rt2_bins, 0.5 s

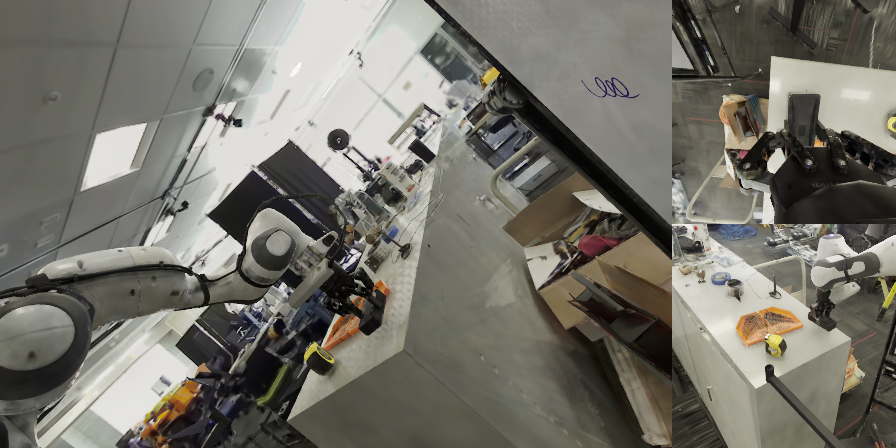R 585 204 63, 2 0 -100, -52 85 -1, 49. Camera 228 -517 317, 55 83 -7, 52 -41 -75

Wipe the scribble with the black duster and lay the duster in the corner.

0 131 82 149 119 72 94 228
